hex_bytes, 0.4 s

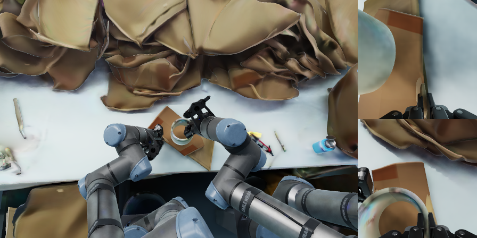R 76 945 278, -31 88 35, 75 0 66, 9. L -44 1058 236, 44 88 15, -55 40 -73, 9. Camera 1096, 3 95 30, 100 -3 0

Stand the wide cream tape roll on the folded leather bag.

7CF80985D800800800FF4800800800800800800FF4
